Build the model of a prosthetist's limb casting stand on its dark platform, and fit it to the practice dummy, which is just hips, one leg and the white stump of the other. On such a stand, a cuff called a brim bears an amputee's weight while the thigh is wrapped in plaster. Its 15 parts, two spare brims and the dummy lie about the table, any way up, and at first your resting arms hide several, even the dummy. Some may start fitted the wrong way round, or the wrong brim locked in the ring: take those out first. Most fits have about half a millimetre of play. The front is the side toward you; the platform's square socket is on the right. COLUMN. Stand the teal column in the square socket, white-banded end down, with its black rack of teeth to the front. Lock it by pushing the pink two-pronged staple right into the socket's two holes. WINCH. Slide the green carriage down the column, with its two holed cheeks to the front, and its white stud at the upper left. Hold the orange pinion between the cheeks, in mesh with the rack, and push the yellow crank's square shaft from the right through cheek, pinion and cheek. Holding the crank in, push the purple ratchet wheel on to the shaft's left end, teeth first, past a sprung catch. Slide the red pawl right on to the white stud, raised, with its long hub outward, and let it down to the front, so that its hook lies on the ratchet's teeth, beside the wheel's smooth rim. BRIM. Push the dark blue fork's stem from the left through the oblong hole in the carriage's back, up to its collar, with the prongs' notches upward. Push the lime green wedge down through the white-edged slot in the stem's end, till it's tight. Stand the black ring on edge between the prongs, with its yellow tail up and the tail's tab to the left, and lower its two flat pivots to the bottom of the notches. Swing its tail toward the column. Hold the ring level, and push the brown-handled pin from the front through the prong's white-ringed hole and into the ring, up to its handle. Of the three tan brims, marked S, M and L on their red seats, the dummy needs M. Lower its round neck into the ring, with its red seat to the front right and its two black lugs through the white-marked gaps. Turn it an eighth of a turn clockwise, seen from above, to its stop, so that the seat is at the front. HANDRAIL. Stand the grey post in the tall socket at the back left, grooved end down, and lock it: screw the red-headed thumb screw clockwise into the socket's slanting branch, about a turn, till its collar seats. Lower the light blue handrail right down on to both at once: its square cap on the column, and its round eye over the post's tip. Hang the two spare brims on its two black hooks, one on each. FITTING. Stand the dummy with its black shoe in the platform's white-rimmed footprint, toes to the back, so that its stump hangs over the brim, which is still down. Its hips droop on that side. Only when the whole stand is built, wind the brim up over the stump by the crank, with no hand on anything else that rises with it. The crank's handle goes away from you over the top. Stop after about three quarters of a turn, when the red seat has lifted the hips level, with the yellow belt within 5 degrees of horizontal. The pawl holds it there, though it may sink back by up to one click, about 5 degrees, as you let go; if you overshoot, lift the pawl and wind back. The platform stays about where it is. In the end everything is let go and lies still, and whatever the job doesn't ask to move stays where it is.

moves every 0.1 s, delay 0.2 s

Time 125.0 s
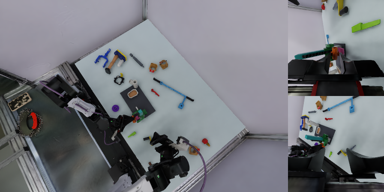C575 R527693251513558580576546454079 L485724274592536485462592487031

L498493503
L498493504
L498493504499501498490
L498494504
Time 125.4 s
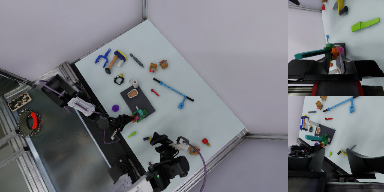C575 R527693251513558580576546454079 L485724275592536484462592487031

L499494503
L500494503
L500495504
L500495503
